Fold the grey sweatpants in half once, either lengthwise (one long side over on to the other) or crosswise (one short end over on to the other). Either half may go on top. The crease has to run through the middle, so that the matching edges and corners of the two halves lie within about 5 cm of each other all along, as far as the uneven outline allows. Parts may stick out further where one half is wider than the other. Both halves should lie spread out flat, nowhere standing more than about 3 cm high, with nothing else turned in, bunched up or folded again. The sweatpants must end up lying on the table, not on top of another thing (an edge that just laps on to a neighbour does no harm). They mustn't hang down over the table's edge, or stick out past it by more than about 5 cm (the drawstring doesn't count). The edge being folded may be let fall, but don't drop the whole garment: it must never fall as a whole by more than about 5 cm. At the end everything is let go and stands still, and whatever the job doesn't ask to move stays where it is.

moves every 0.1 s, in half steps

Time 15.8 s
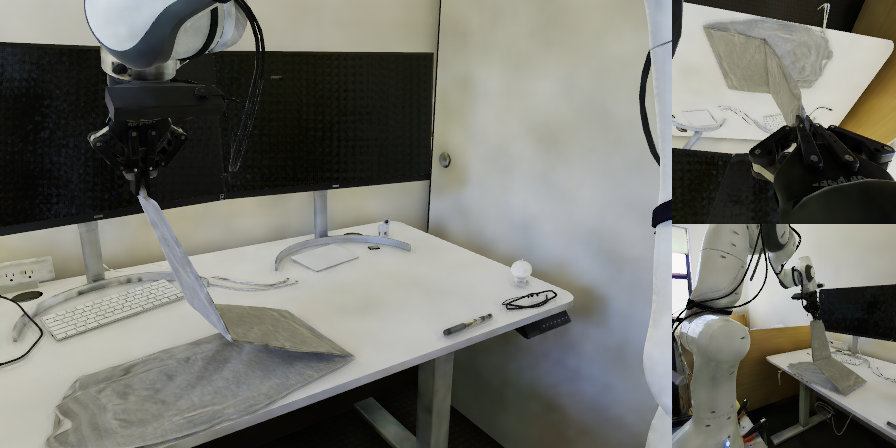C517 R428541427479594526420499440009e545467351

R454552475504506503491
R448558472504506503491
R453548477502506502491
R451550477502506502491
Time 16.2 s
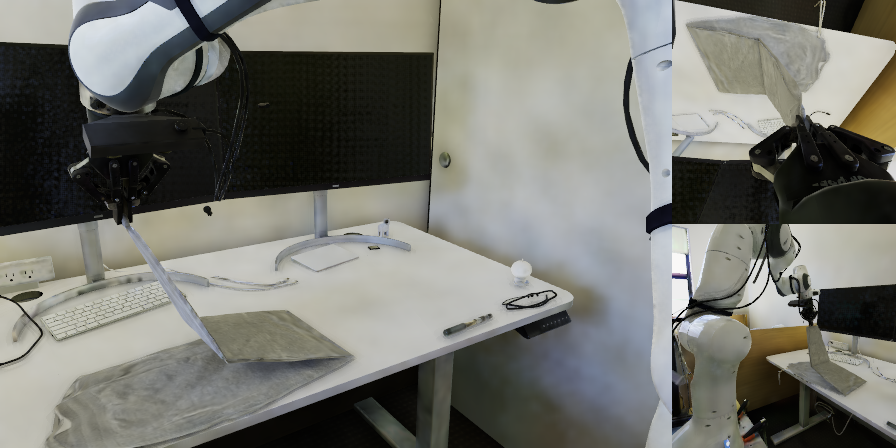C517 R423550423479594527420500439009e542469352

R449552477502508502491
R446558474504508503491
R440562471504508503491
R437564468502508502491
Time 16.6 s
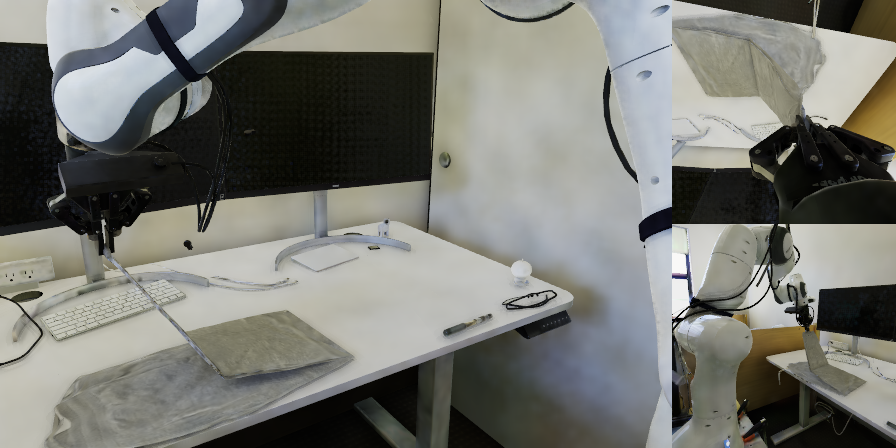C517 R416561418479594527420500439009e536473354

R436564470502508502491
R434562474502508502491
R431562476504508503491
R431562478504508503491
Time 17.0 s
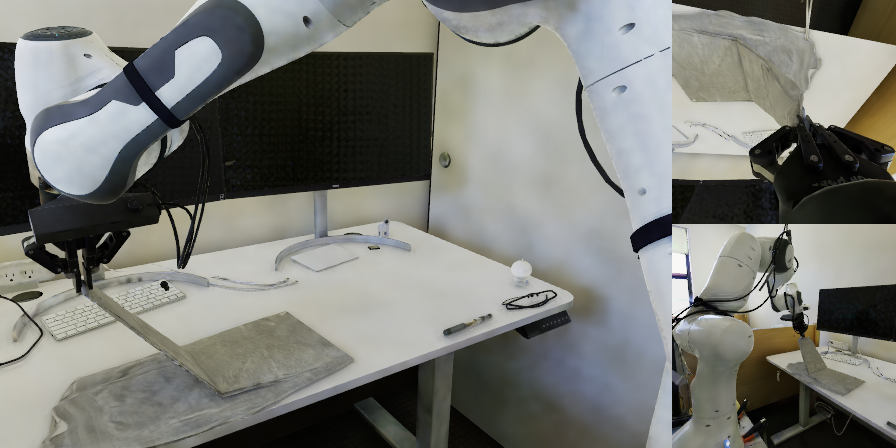C517 R409573411480594527421500439009e530478355

R431564478504508503491
R429564479501508504491
R432568482501508504491
R436576485501508504491
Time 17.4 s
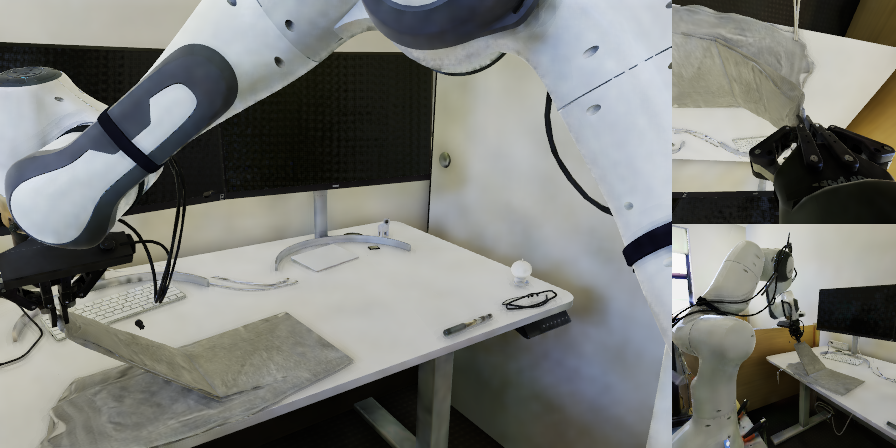C517 R402584406479594526421500439009e523485356

R439582487504510503491
R443584490504510503491
R450586495504510503491
R457588501504510503491
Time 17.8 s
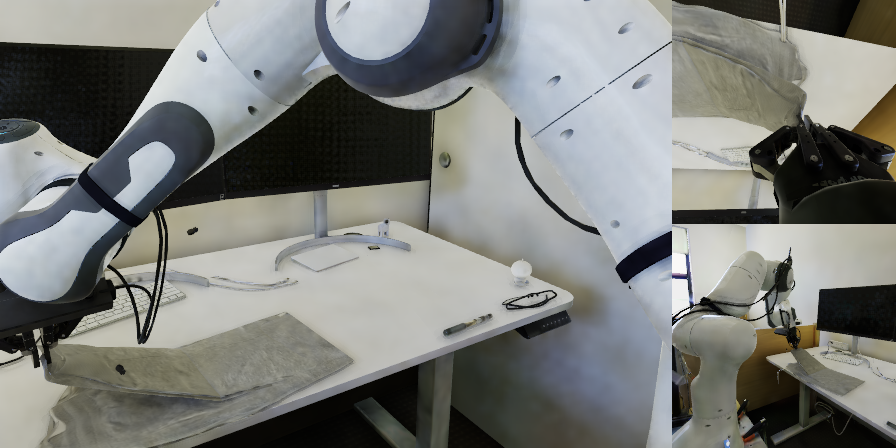C517 R396597402479594526421500438009e517492357

R463582504504510503491
R470560509504510503491
R474550512504510503491
R479540515504510503491
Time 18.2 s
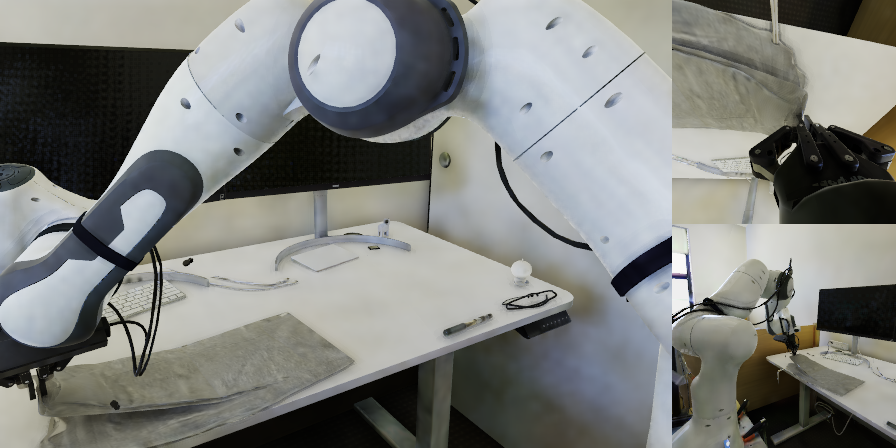C517 R394608400479594526421499438009e512499357

R481536515504510503491
R481532513504510503491
R483528513504510503491
R483522513504510503491
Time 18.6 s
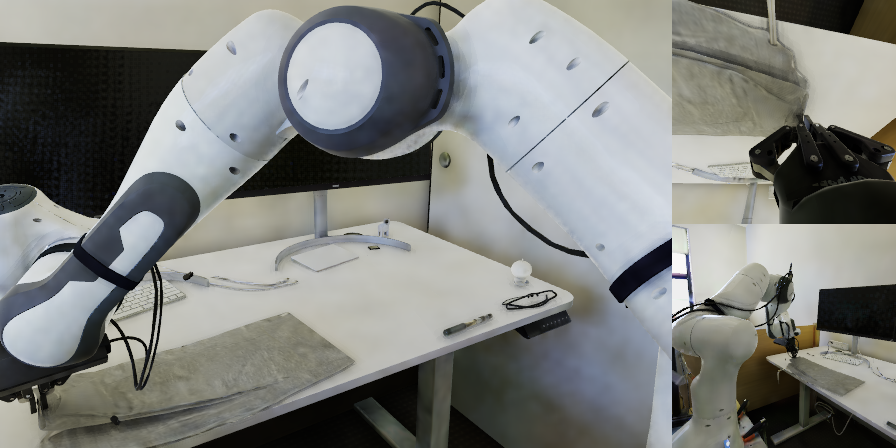C517 R393614400479594526421499438009e510502358

R483518513504510503491
R485516514504510503491
R486516512504510503491
R484516511504510503491
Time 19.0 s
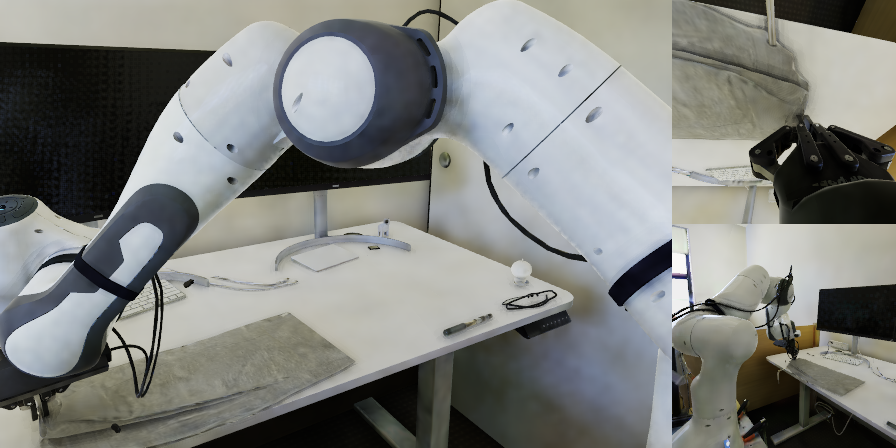C517 R393617401479594526421499438009e509504358

R486510512504510503491
R486506512504510503491
R486500512504510503491
R486498512504510503491
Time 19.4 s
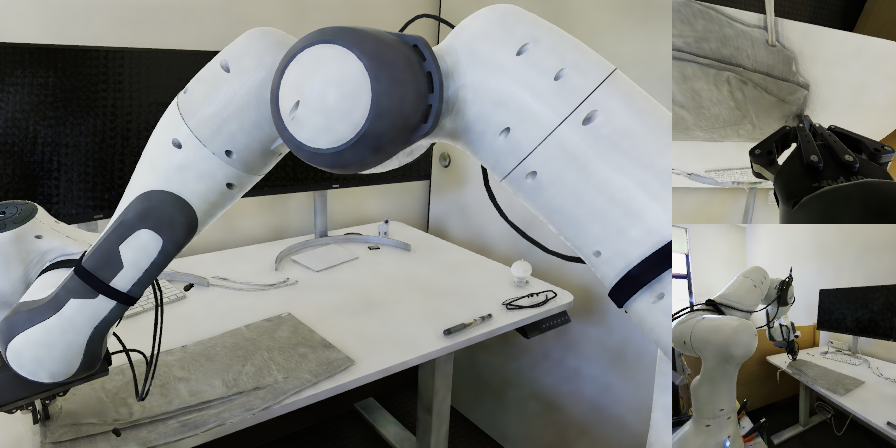C517 R393618401479594526421500439009e509505358

R486498512504510503491
R486498512504510503491
R486498508504508503491
R491500505502506500491
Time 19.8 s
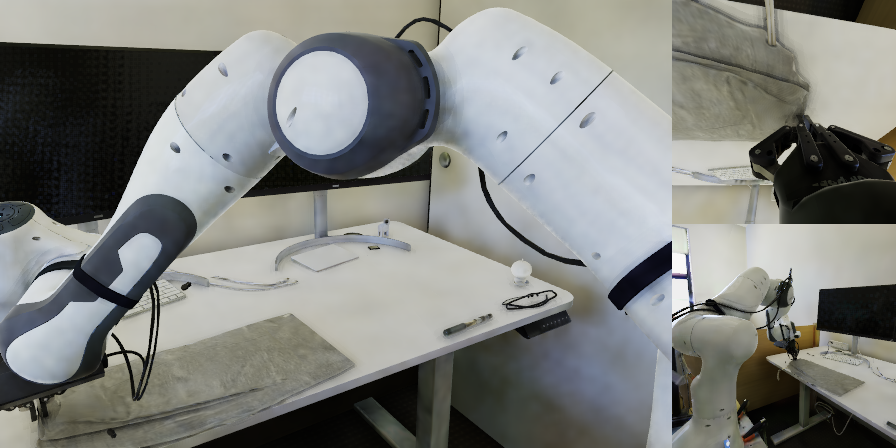C517 R392618402478593528419499441009e508506358

R496500501
hold
hold
R502498498
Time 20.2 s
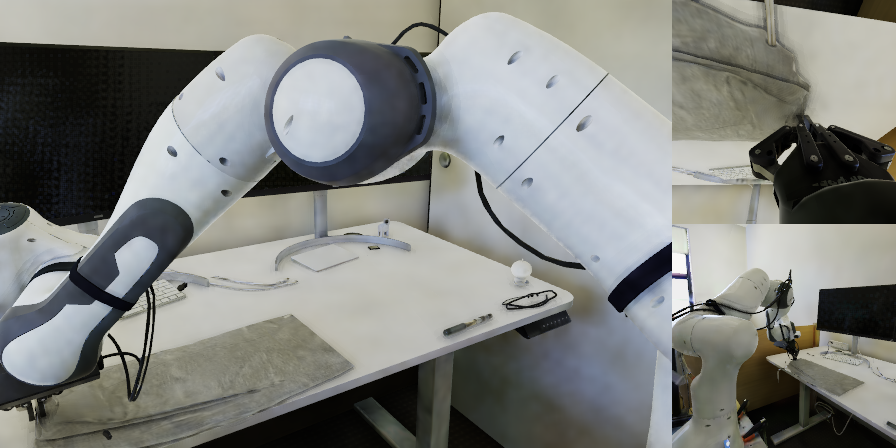C517 R391618402479593529418499442009e508507358

R505498497
R504498499
R504498499
R504498499
R504498499
R504498499
R504498499500500500528
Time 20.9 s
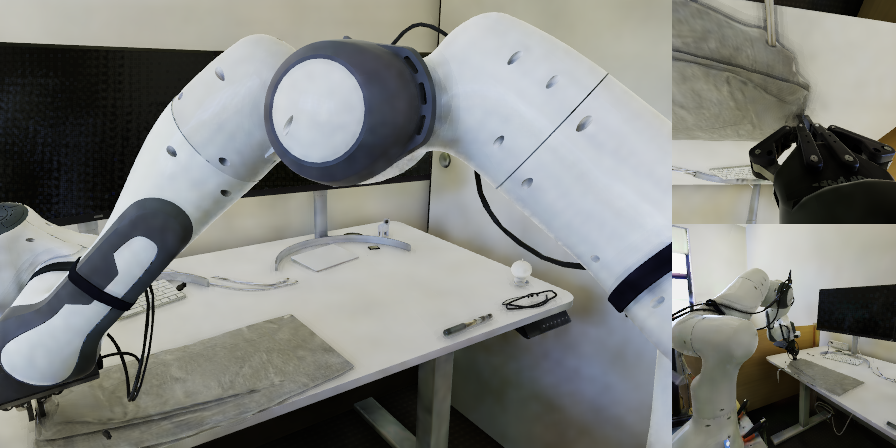C517 R391618402479593529418500442010e508507358

R504498499500500500528
R504498499500500500527
R504498499500500500517
R504498499500498500508
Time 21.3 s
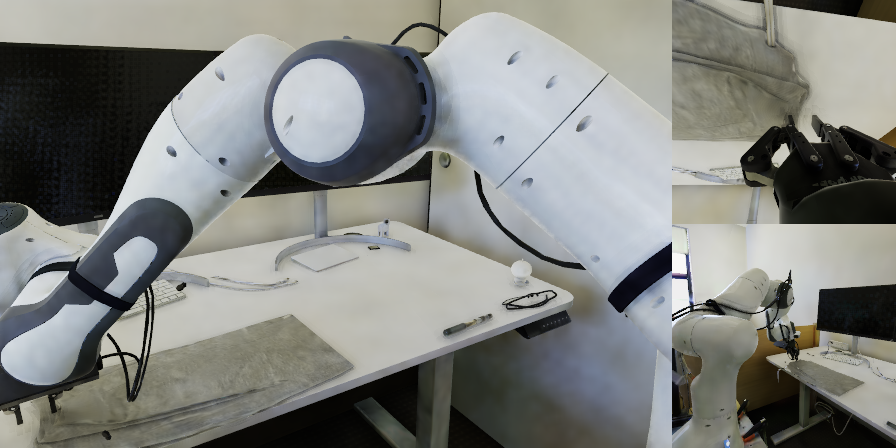C517 R391618402479593529418500442038e508507358

R504498499
R504498499
R504498499
R504498499
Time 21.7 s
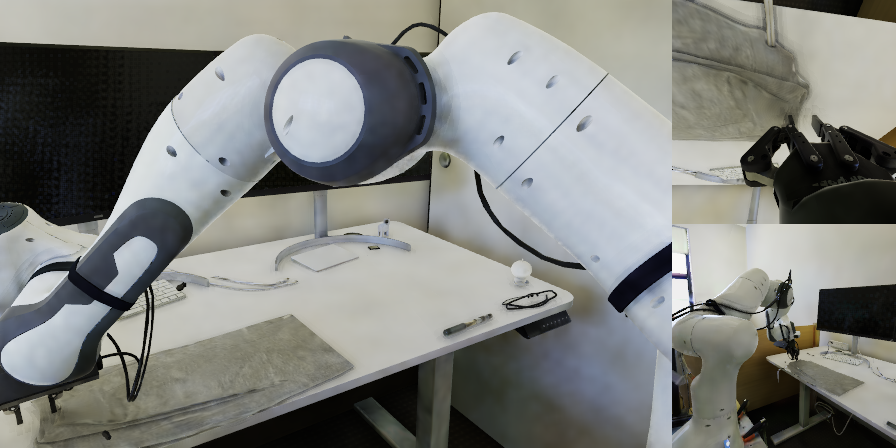C517 R391618402479593529418500442038e508507358

R504498499
hold
hold
R503476496
